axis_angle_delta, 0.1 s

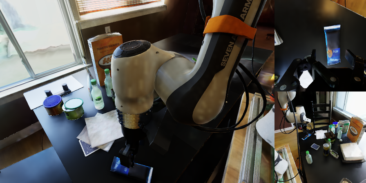R 365 311 83, 0 2 -100, -19 98 2, 72. Camera 202 507 517, 48 -64 -59, -81 -58 -4

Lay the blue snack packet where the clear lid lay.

position: 0.9 1.0 -1.1; rotation: -0.24 -0.03 0.97 4.8; gripper: 7.2
